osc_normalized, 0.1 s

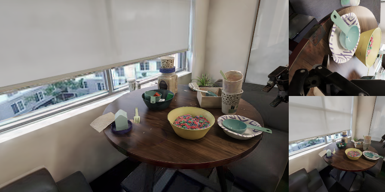R 374 -69 121, 36 68 -64, 30 56 77, 89. Camera 302 622 387, 68 -63 -38, -70 -71 -7

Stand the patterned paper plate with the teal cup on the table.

[0.003, 0.002, 0.001, 0.000, 0.000, 0.000, -0.99]
